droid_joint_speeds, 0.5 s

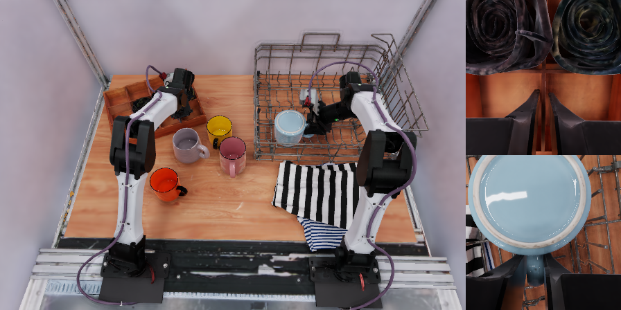R joints -2 117 97 -59 -47 -81, 429 -218 109, 15 73 -66, 99 -14 7, 16. L joints -12 134 108 -31 -20 -27, 545 233 29, 55 24 -80, 37 -93 -2, 11. Camera -166 -1 948, 50 3 -86, 2 -100 -2

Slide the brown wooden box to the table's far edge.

[0.00, 0.00, -0.01, 0.02, 0.00, 0.01, 1.00, 0.01, -0.01, 0.04, -0.05, 0.01, 0.00, 1.00]
